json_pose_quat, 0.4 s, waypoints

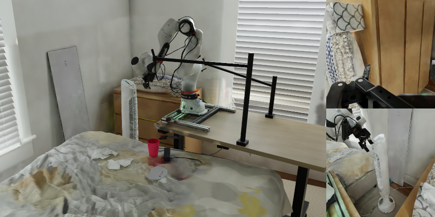R 355 0 376, 7 -72 -69, -3 69 -73, 89. Camera -1172 2116 1073, 52 -78 -33, -83 -56 0
{"arm": {"position": [0.355, 0.000, 0.376], "rotation": [0.023, -0.029, 0.918, -0.394], "gripper": 0.089}}

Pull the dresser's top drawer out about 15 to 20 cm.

{"arm": {"position": [0.344, -0.112, 0.240], "rotation": [0.033, -0.045, 0.862, -0.503]}}
